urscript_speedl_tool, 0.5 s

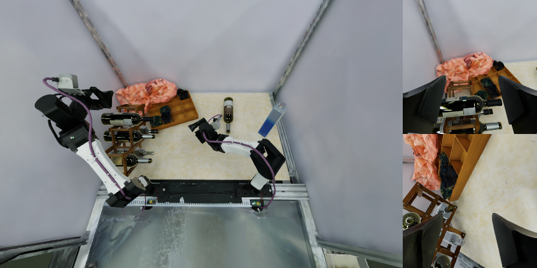R -58 830 473, -39 52 76, 49 81 -31, 78. L -426 467 454, 10 0 99, 99 -1 -10, 86. Camera 973, -2 88 47, 100 2 0

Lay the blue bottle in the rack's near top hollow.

speedl(in_tool([0.107, 0.022, -0.065, -0.20, 0.11, -0.14]), a=5) # right
rq_move(8) # right
speedl(in_tool([0.000, 0.000, 0.000, 0.00, 0.00, 0.00]), a=5) # left
rq_move(0) # left
